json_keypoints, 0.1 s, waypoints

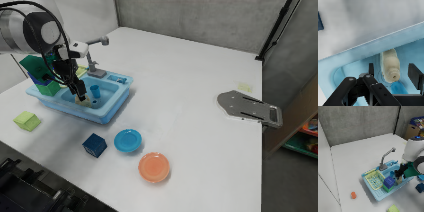R 505 127 121, -2 0 -100, 29 96 -1, 57. Camera 205 -344 543, 64 27 -72, 40 -91 2
{"arm": {"points": [507.4, 127.3, 241.0, 494.0, 90.7, 121.2, 515.8, 164.0, 120.8]}}

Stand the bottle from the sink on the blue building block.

{"arm": {"points": [510.1, 128.1, 236.4, 498.4, 91.4, 116.5, 520.0, 164.4, 116.3]}}
